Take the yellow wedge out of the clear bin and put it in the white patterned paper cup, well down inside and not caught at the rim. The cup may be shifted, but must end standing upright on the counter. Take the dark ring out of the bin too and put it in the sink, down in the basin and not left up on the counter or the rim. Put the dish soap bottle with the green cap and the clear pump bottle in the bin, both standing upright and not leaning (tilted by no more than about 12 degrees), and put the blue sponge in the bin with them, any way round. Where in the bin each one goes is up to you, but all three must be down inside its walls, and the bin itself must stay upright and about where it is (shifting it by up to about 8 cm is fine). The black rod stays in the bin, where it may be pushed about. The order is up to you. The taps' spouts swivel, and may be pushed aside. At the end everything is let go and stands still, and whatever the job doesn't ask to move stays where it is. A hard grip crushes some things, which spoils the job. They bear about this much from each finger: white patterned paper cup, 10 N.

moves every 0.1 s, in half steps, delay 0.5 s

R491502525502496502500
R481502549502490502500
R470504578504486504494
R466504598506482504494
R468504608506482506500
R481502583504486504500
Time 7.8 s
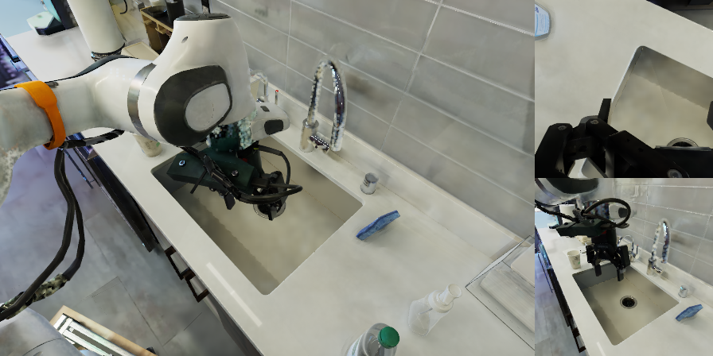C551 R499629333514597480410521538088e418548251

R483502583504486504500
R481502589504486506500
R474500600506482506500
R479498583504486506500
R479500585504484506493
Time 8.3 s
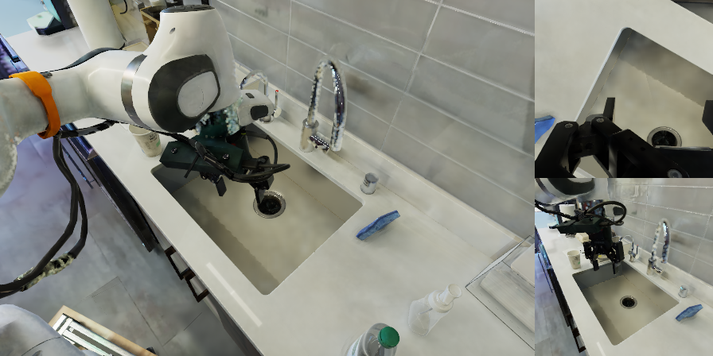C551 R493630345515598484407519531081e420548254

R477502591506482506493
R472502602508478506495
R479500581506484506500
R475502584506482506500
R475502590506480508500
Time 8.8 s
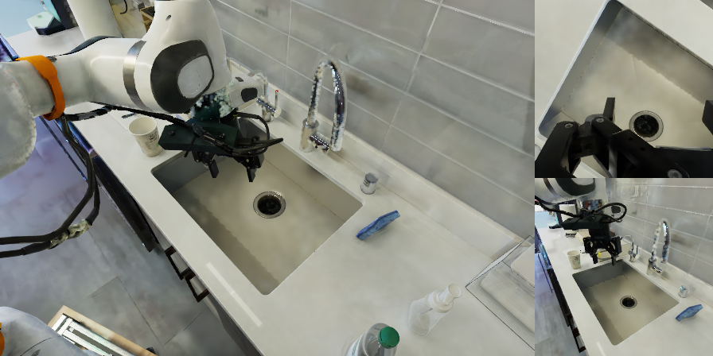C551 R488631358514598487404517524080e424547260

R470502602508476508500
R477500583506480506500
R475502588506480506492
R473502592506480506492
R468502602508476508494
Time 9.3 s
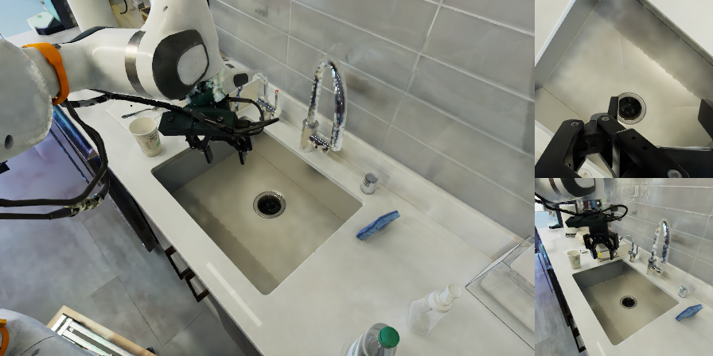C551 R483632371513599493402514514075e426547267

R475502584506482506500
R473502588506480506500
R471502594506478506500
R466502604508476508500
R473502586506482506500
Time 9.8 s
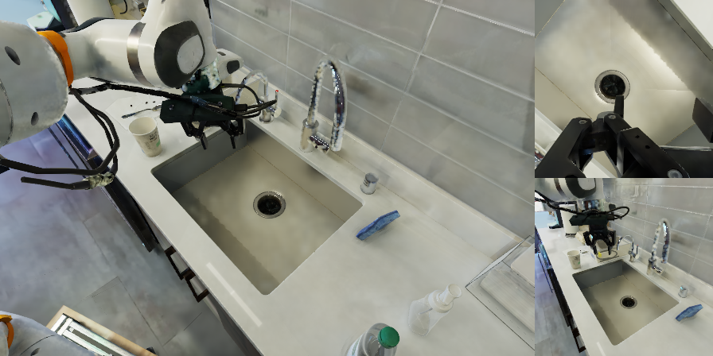C551 R477633384511599498401511503067e429547274

R473504588506482506493
R471504592508480506493
R464502604508476508494
R471502586506482506500
R471502590506482506500
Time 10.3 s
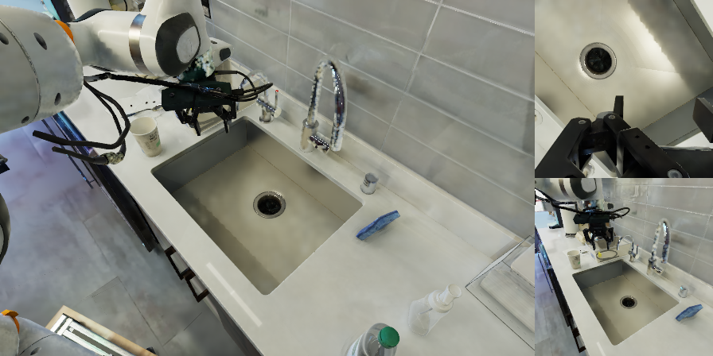C551 R471634398508600502401508492067e431549282

R469504594508480508500
R464502604510476507500
R471502586508482506500
R469504588508480506493
R465504594508476508493
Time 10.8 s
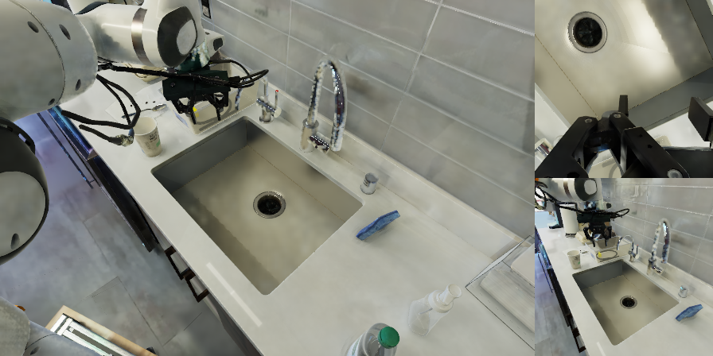C551 R465635412505600506402506480060e433552292

R462502604511470509494
R471502588508476508500
R469502590510476507500
R466504596510476507500
R458502605512472507500
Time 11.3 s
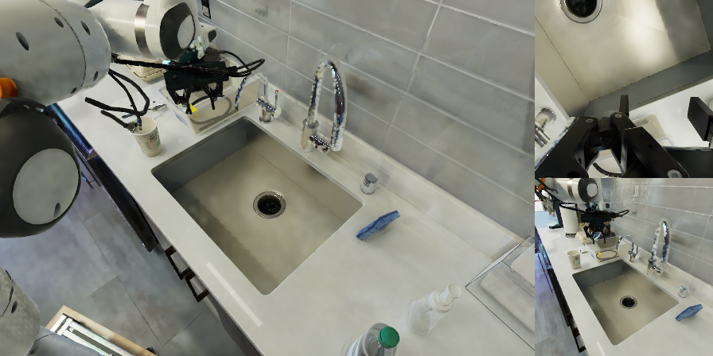C551 R460636423502600510405504470053e434555300

R467502588510478507500
R467502588508478508493
R471502584508478508493
R471500582508478508494
R472500574506480506500
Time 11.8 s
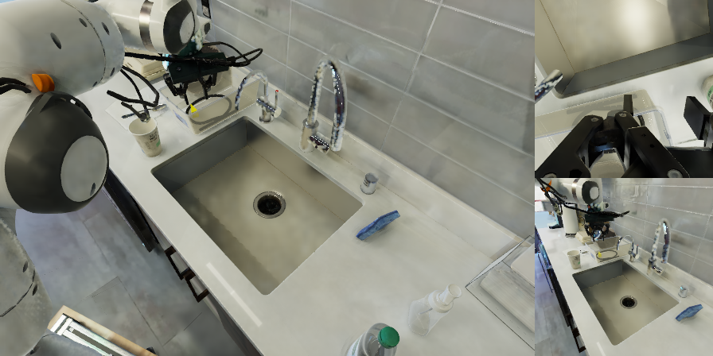C551 R454638437496599514410503456053e436560309

R474498564506482506500
R481496545502488506500
R482494537502490506500
R484494533502490506500
R484494531502490504500
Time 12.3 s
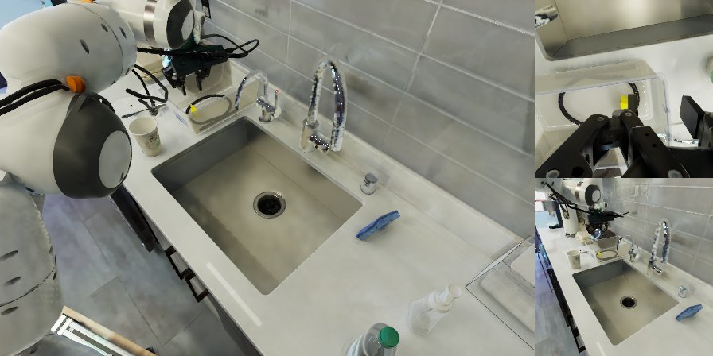C551 R448639450492598519416503446046e438567318

R484494529500490504500
R484494527500490504500
R484496529500490504500
R486496527502490504500
R489496521500492504500
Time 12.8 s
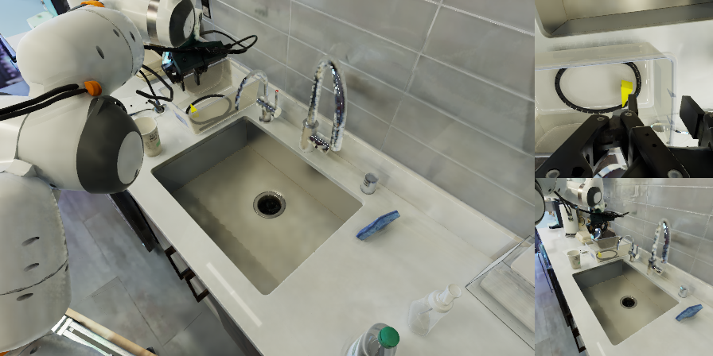C551 R446640455490597520418503442045e438571322

R491494515500494504500
R493492510
R492492508
R492492508
R494494506
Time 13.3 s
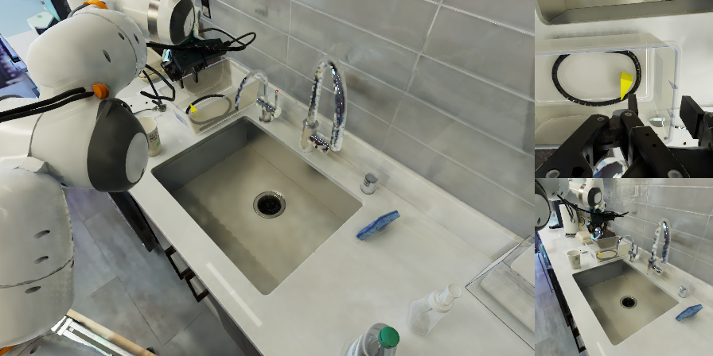C551 R444640458488597520420503440045e438574325

R496498506
R498500504
hold
hold
hold
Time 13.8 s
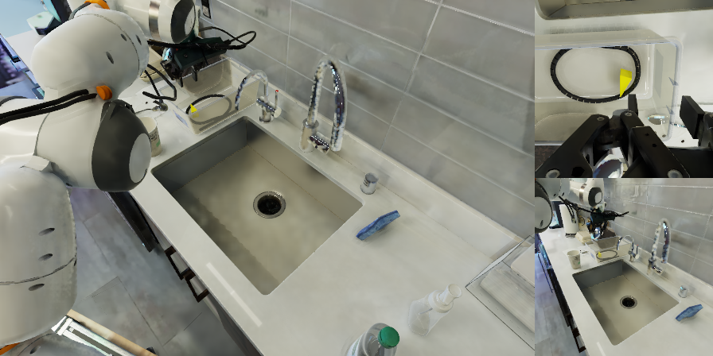C551 R444639459487597520421502438045e438575326

hold
hold
R504510506502492502500
R507522514504482504500
R512542527508470506500
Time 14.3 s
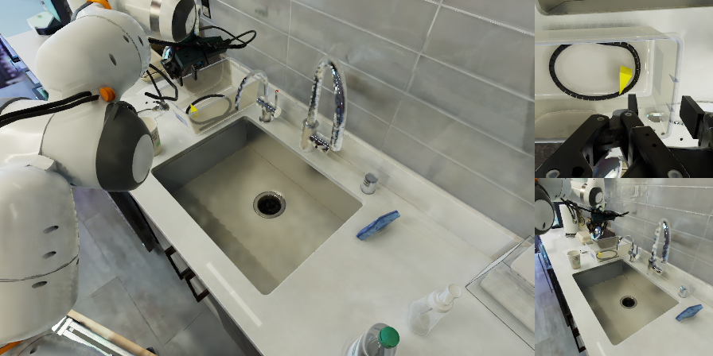C551 R444639460486597520422502438045e439577327

R518558539512460507500
R521568545515454511500
R521572551519452511500
R515578551517460511500
R509584552515468509500
R503568546510478507500
R492570541508488506500
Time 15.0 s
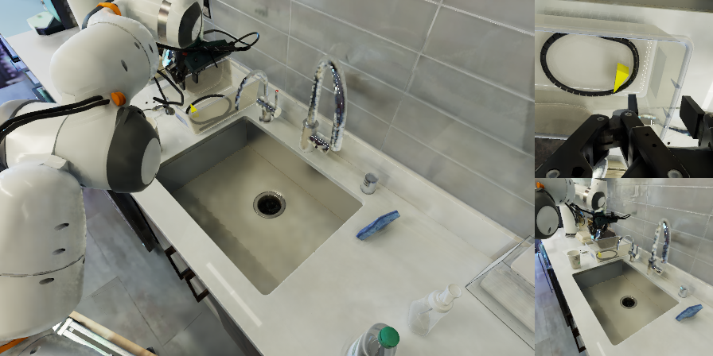C551 R444646462480596519435502424045e441582330

R486574535506496504500
R484580531504498504500
R486562529
R484566527504502500500
R484564527
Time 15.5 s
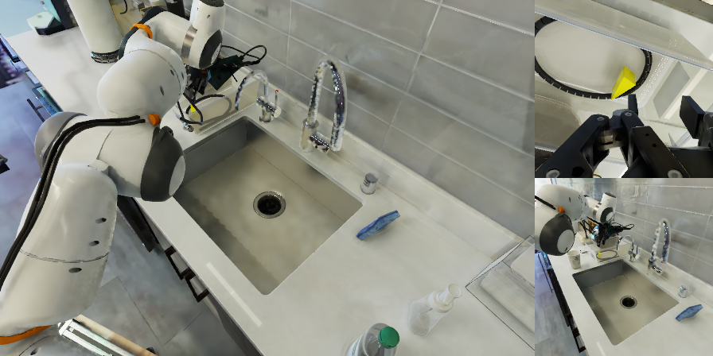C551 R445663468470594518453502412045e445595337

R483562525
R485558523504502498500
R493540520
R497532520
R499526520506502496500
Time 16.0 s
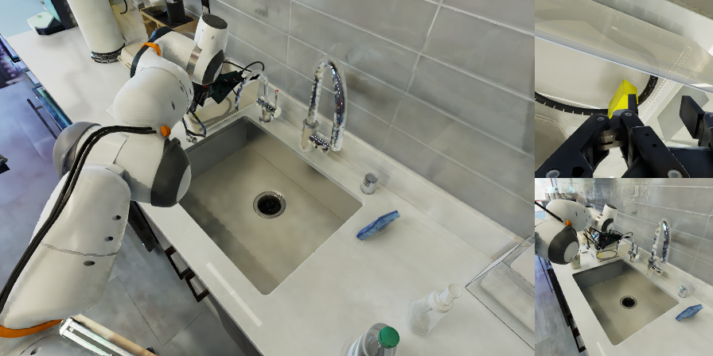C551 R442675470468593517454500411045e445602340

R499526520506502496500
R499524518504502496500
R501522518506502496500
R501522518506502496500
R503516516506502496500
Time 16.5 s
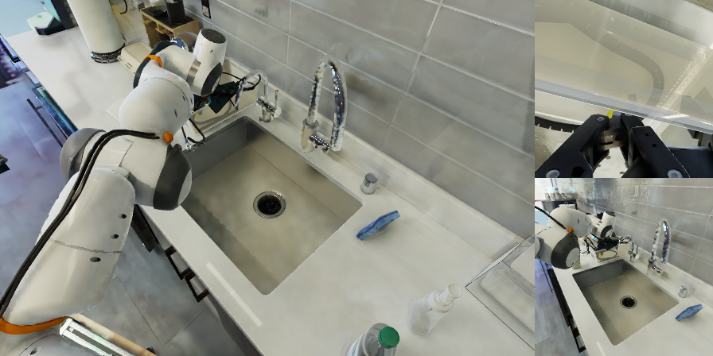C551 R439684471467593516454499411045e444607342

R503514516506502496500
R501512516506502496500
R501512516506502496500
R499512516506502496500
R501510514506502496500
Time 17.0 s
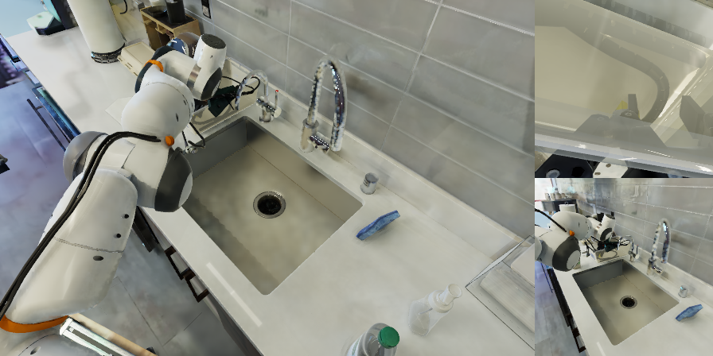C551 R439688471467593516453499412045e444609342

R501508514504502496500
R501508512504502496500
R503506512504502496500
R503506512504502494500
R503504512504502494500
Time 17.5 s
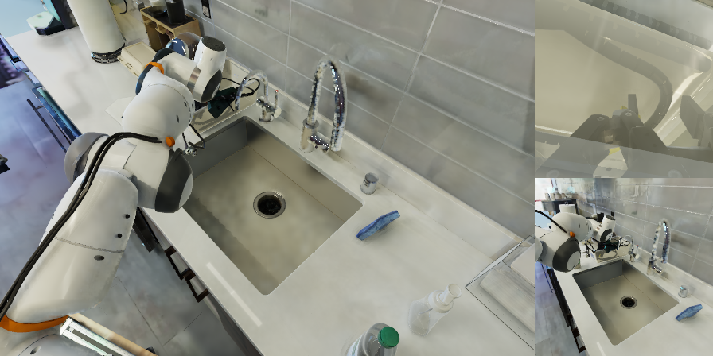C551 R438689472467593516453499412045e444610343

R504504508
R504504504
R504506502
R504506500
R504506498
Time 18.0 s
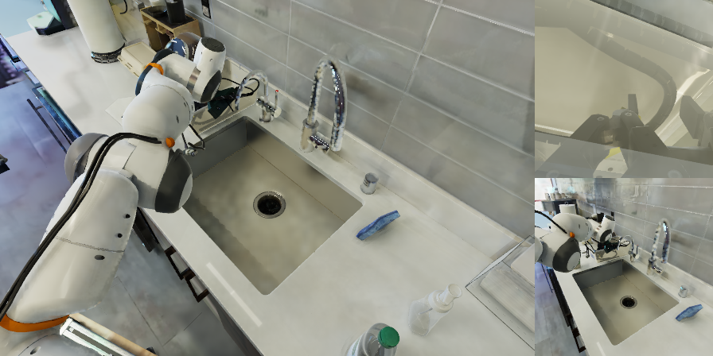C551 R438689473467593518453500412045e444611343

R504506498
R504500498
R504494498
R502494498500500500489
R502494498500500500489
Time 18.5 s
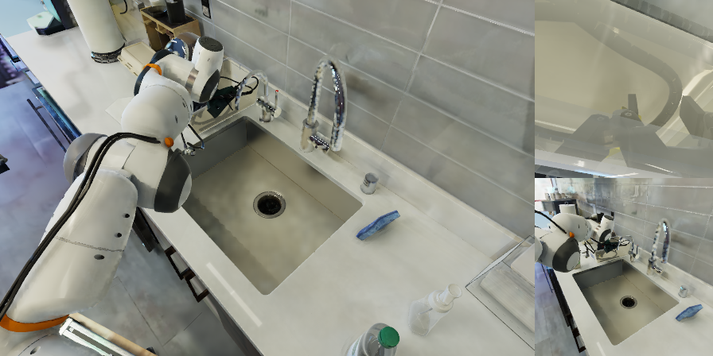C551 R438689473469593519453502412045e443611343

R502494498500500500460
R502496496498498500465
R502496496498498500467
R502498494498498500477
R500498494498500500487
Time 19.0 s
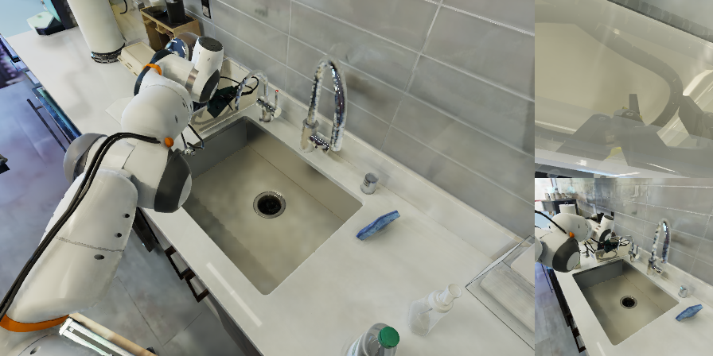C551 R438689474469593519452502412034e443611343

R500498494498500500490
R500498494498500500490
R500498494498500500490
R500498494
R500498494
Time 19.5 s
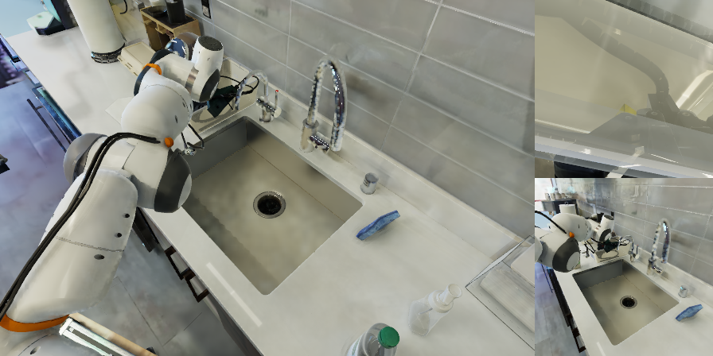C551 R439689474469593519452502412010e443610343

R500498494
R500498494
R500470496500498500490
R502442496502498500490
R502396498506500500490
R502356500508500502490
R502332498508500502490
R502324494508498502490
R494340464508500504490
R488360437508502504490
R481408407504502506490
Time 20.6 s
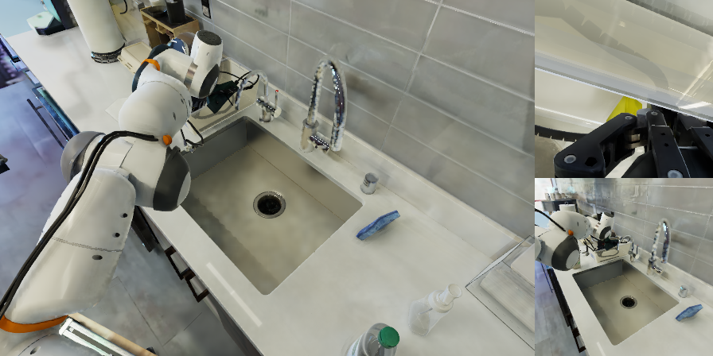C551 R440677475470593522452505412010e443605341

R477444387502504506490
R473472377
R474490397
R474494395
R474490395504500502490
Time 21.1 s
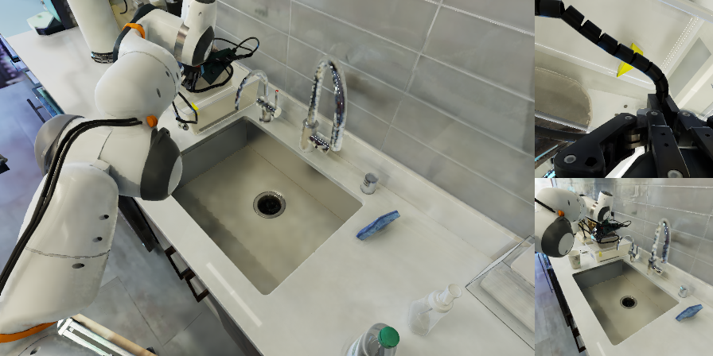C551 R440652471471592526452509413010e443590335

R472486389
R477484409506498500490
R479486407506498500490
R480488405508500500490
R482492397508500500490
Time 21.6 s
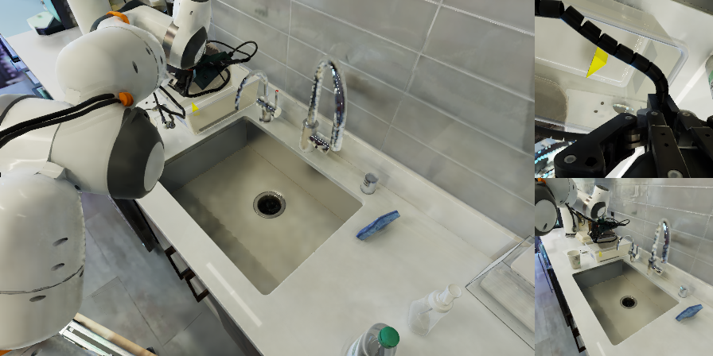C551 R438649453470592524448506415010e443570319

R485492415508498498490
R489498411508500498490
R491502408508500498490
R494508402508502498490
R495506420508500498490
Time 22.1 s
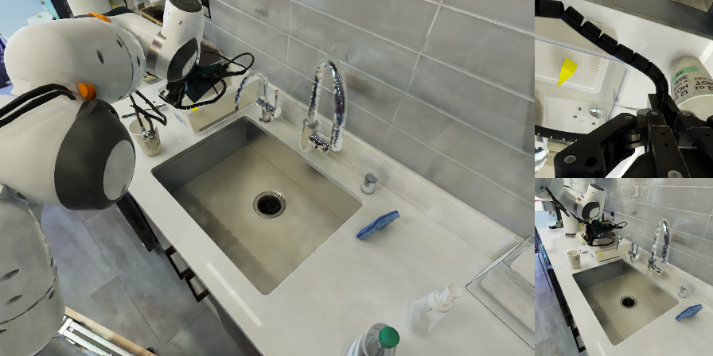C551 R436648437470592523446504416010e439560307

R503516422508502498490
R511524421506502498490
R517534417506504496490
R516528435506502496490
R523536443508502496490
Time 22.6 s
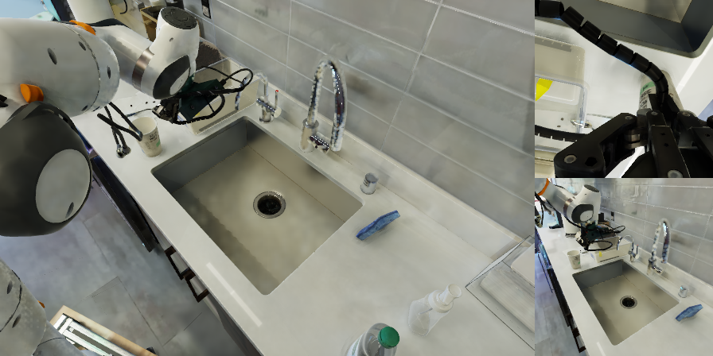C551 R436650423470593523444503417010e435554296

R531544448508504496490
R539554448506504496490
R534544460506502496490
R536550468506502496490
R541554476508502498490
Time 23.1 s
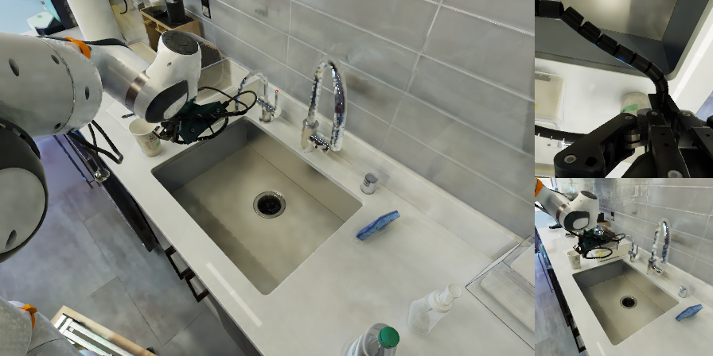C551 R440656409471593523440501420010e432550288

R547564479508502498490
R539554488508500498490
R542562496506500498490
R544568501506498498490
R550578505506498498490
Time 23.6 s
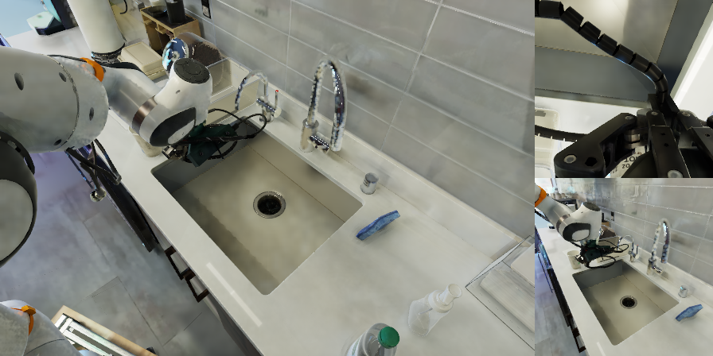C551 R447666401472593524436500423009e432550287

R541566508506498498490
R543568512506498498490
R545570515506498498490
R553574521508498498490
R543560524508498498490
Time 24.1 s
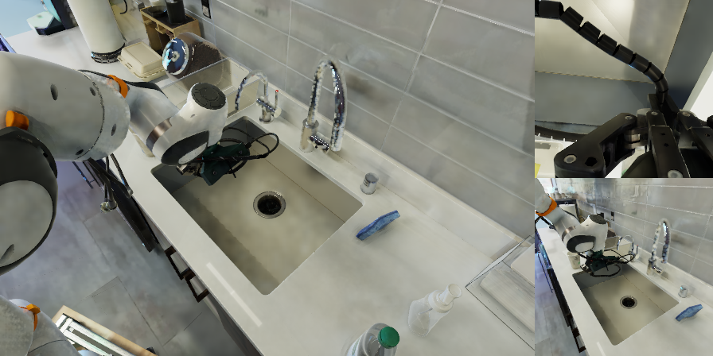C551 R455676398473593524434500425009e436551290

R548564527508498498490
R550568529508498498490
R554576529508498498490
R546562527506498500490
R544568529506498500490
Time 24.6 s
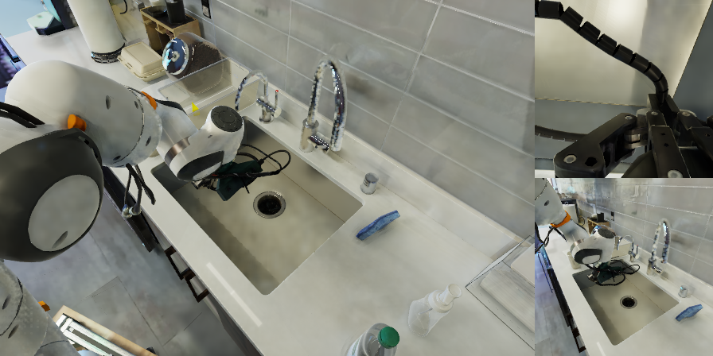C551 R463689396473594523433499426009e443555297

R546574531508498498490
R548582531508500498490
R538568528508498498490
R534574528508498498490
R530572528508496498490
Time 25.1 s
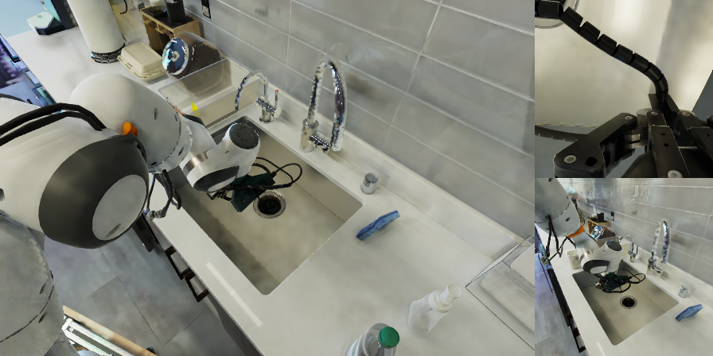C551 R472702396474594523431499427009e451562305

R526570529508496498490
R522564527508496498490
R520552527508498498490
R516542527508498498490
R511534525508496498490
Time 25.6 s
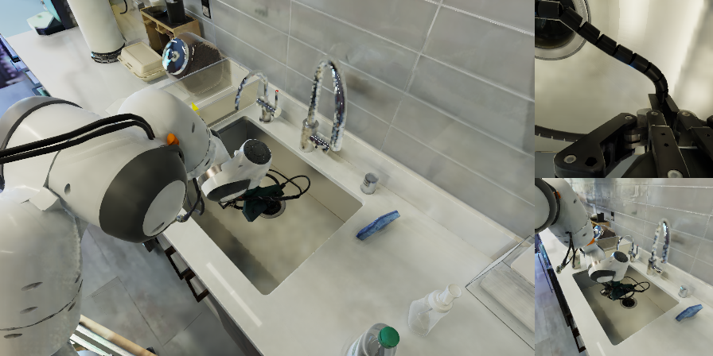C551 R478714396474594523431498428009e458569311

R510528525510496497490
R507524524510496497490
R507522524510496497490
R505522524508496498490
R503520524508496498490
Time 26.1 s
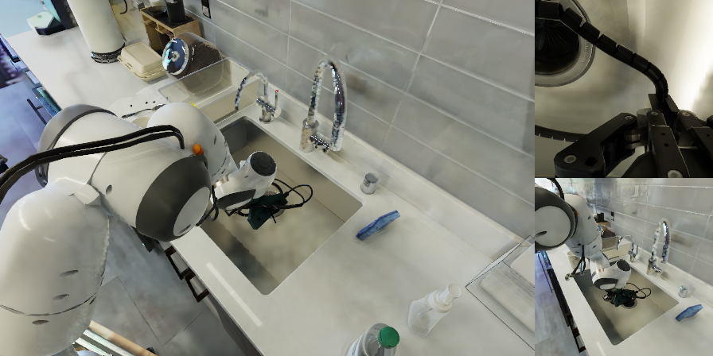C551 R480724397474594523430498428009e463576315

R501516524508496498490
R503510524510496495490
R503506522510496495490
R501502522510496497490
R499500522508496498490
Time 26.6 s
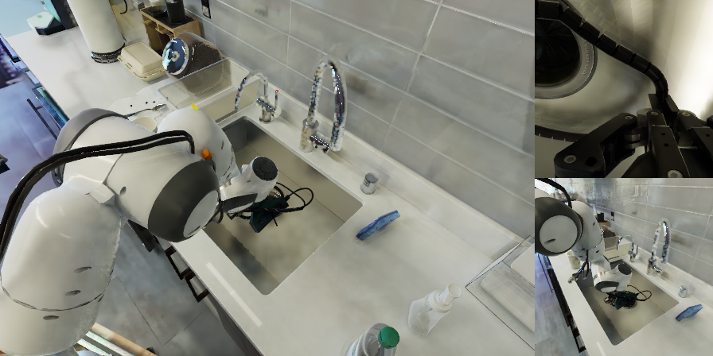C551 R481728397473594523431498428009e465579316

R499500522508498498490
R499500520508498498490
R499500514
R498502506
hold
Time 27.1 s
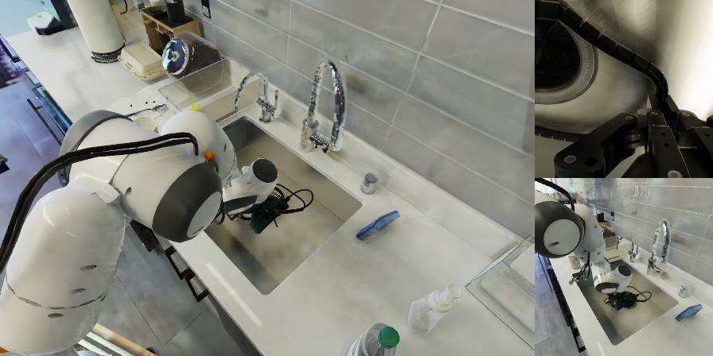C551 R481729397474594523431499428009e466580317

hold
hold
hold
hold
hold
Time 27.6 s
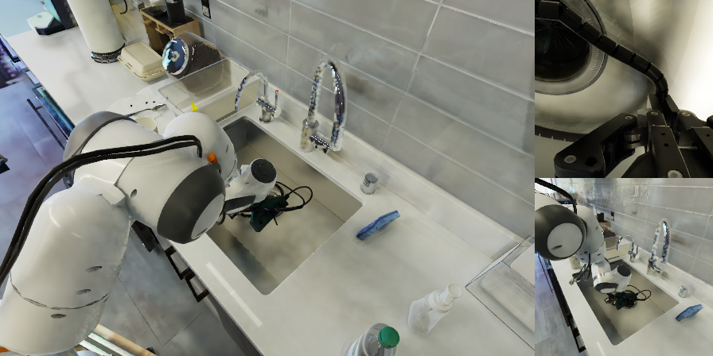C551 R481729400475593526432502427009e466581317

hold
hold
R500498500500500500520
R500498500500500500520
R500498500500500500520
R500498500500500500512
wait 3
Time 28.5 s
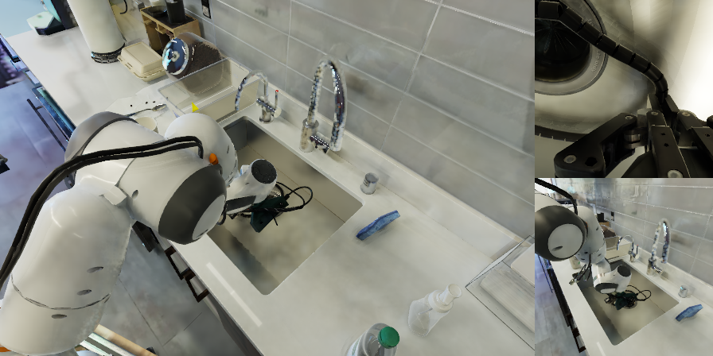C551 R481729400475593526432502427018e467581317

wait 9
R502472498
R504444498
R516414493500510500500
R521392485500520502500
R532392472502536504500
R540398464502544504500
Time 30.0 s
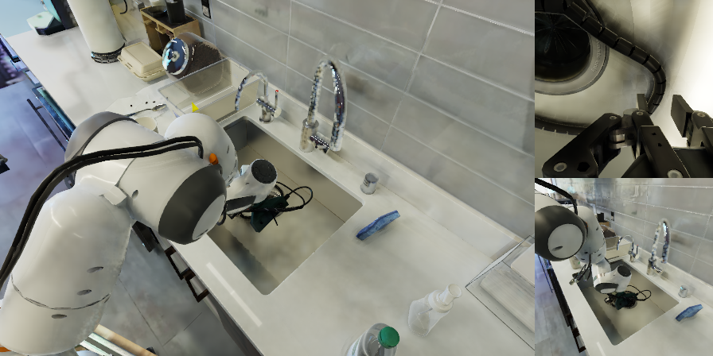C551 R482728400475593527432503427030e466579316

R547408455502550506505
R551414455504552504505
R557418453504554502506
R561420452504556502500
R555430453504556502500
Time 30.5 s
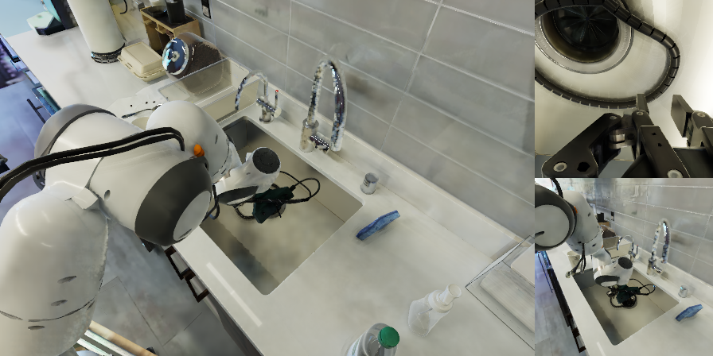C551 R488713402480592534423507437030e462572311

R549438453506556502500
R547446453506556502500
R545450453506556502500
R547448453506556502505
R549448453506556502505
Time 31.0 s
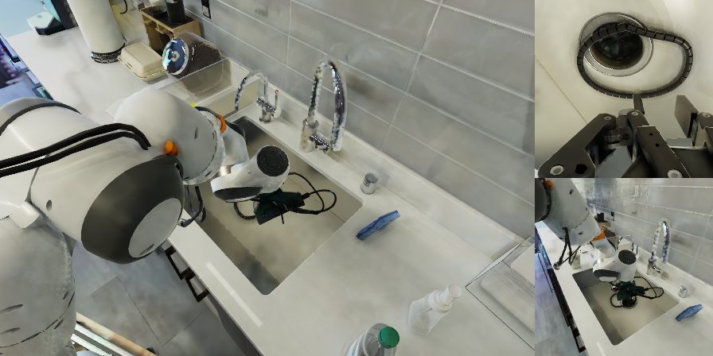C551 R501697397492590543406508465037e457563302

R553446451508554502506
R557446449508554502500
R563448444508554502500
R567450442508554502500
R549464453506542502500
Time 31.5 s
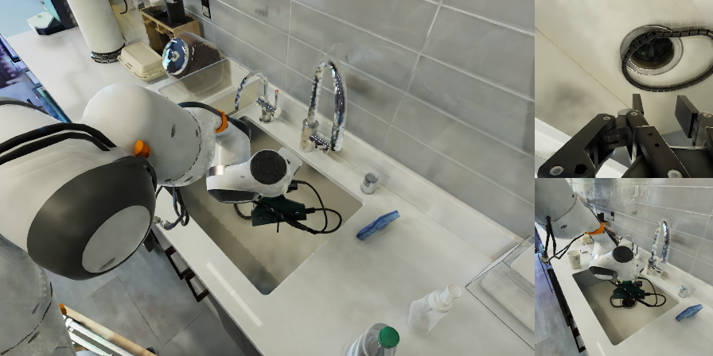C551 R512687390508587548400509499042e453558296

R549468455504540502500
R555468453506540502500
R550472459504534502500
R554470457504536502506
R559470454504538502506
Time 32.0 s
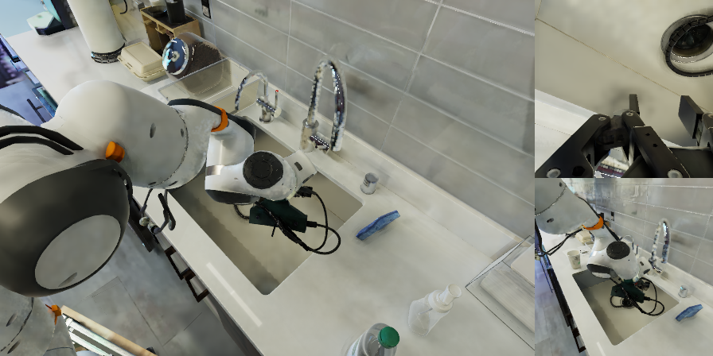C551 R526677382525584548406509533044e449555292

R552474459504536500505
R554474459506536500500
R558474457506536500500
R558474459506534502500
R564474456506536502506
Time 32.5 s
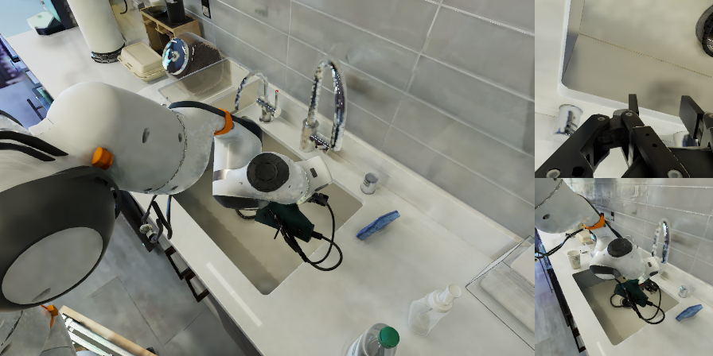C551 R537672375534583545415507552050e448554290

R568474456506536502506
R570474458506536500505
R570476462506534500500
R568480468506532500500
R563486474504528500500
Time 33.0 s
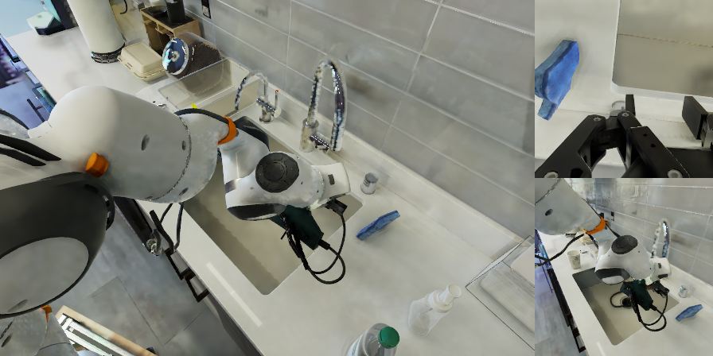C551 R551666366544581539430505571053e448554290

R555492481502524500500
R547498487502518502500
R534504496500512502500
R530506498498510502500
R528506496498510502500
